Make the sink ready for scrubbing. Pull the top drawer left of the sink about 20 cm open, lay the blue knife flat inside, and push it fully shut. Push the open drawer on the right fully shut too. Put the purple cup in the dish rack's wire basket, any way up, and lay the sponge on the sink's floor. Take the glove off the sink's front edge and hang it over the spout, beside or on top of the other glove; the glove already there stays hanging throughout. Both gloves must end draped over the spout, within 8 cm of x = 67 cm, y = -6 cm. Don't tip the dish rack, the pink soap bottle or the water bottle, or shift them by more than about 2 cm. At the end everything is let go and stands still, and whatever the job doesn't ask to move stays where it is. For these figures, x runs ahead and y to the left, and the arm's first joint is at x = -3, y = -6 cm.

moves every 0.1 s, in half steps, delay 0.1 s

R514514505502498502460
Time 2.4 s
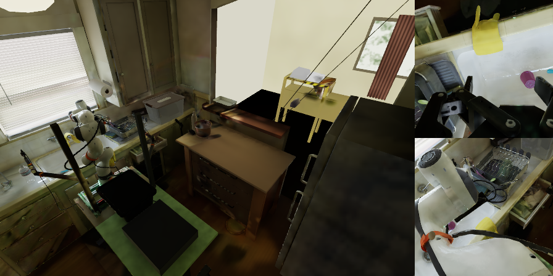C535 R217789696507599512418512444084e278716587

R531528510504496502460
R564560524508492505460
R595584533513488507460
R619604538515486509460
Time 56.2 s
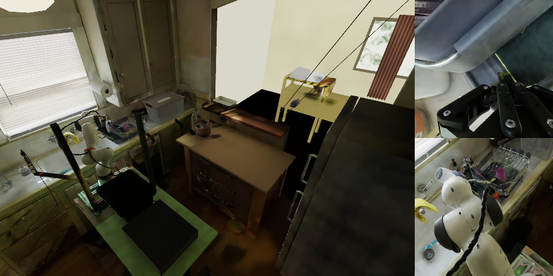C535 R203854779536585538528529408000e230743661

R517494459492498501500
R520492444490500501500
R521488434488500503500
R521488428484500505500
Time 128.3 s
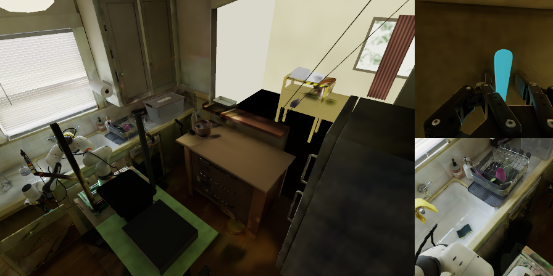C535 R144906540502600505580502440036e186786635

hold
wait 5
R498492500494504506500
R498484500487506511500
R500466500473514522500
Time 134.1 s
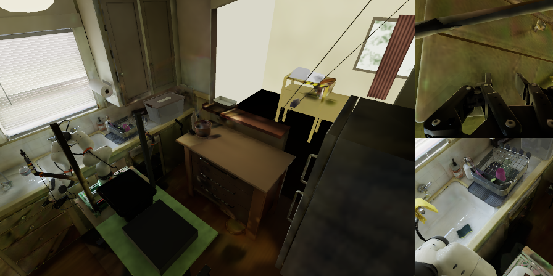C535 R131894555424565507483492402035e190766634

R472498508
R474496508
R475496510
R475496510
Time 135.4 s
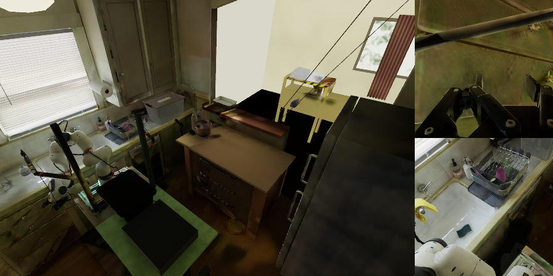C535 R133894552424565507484491402059e189765630

R564492473
R547492485
R534494494
R528494498
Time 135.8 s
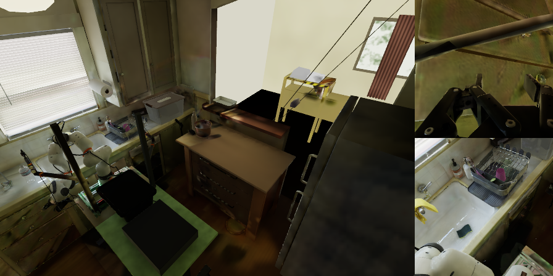C535 R138894549424564506484491402059e188764626

R528496498
R526496496
R518496497
R510498497
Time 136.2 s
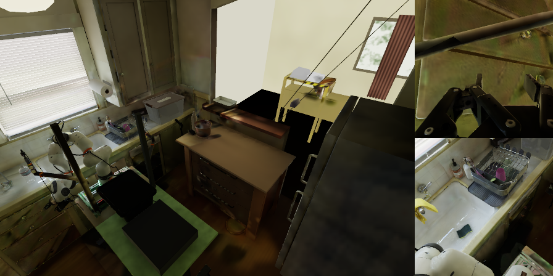C535 R141893548424565507483492402059e188764626

hold
hold
hold
hold
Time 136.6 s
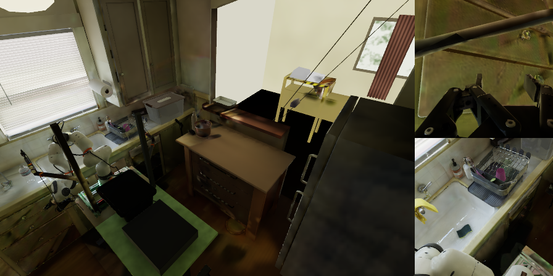C535 R142893549424565508483491402059e188763626

hold
hold
hold
hold
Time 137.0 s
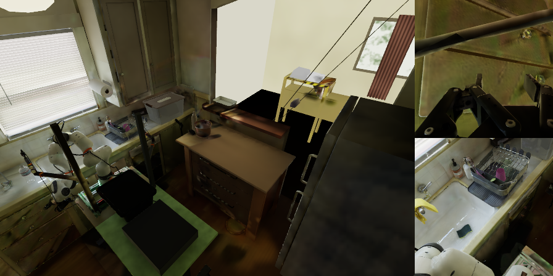C535 R141893549424565508482491402059e188763626

hold
hold
hold
hold
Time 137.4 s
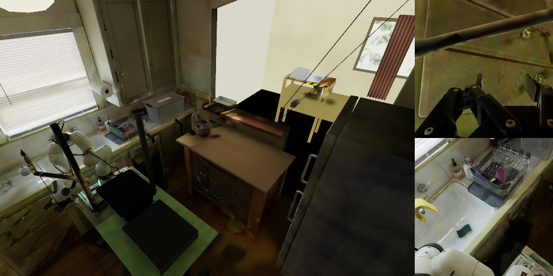C535 R141893549424565508482491402059e188763626

hold
hold
hold
hold
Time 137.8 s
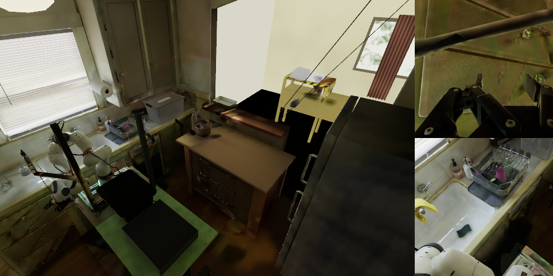C535 R141893549424565508482491402059e188763626

hold
hold
hold
hold
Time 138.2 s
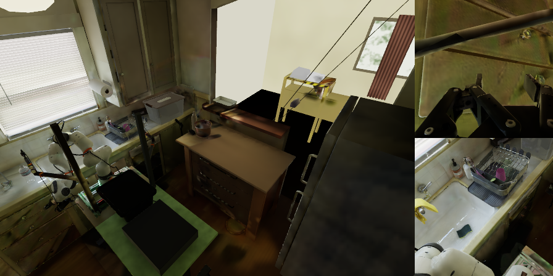C535 R142893549424565508482491402059e188764626

done
